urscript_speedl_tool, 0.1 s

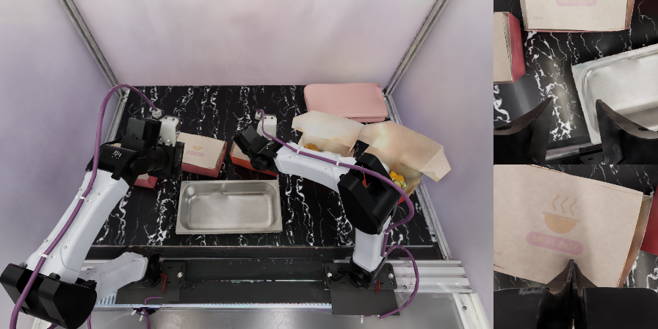R 44 764 482, 9 69 72, 99 -2 -10, 0. L -224 662 377, 14 81 57, 97 0 -24, 49. Camera 853, -1 86 51, 100 1 0

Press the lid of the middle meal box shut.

speedl(in_tool([0.124, 0.127, -0.051, -0.64, -0.04, -0.05]), a=5) # right
rq_move(255) # right
speedl(in_tool([0.000, 0.000, 0.000, 0.00, 0.00, 0.00]), a=5) # left
rq_move(110) # left
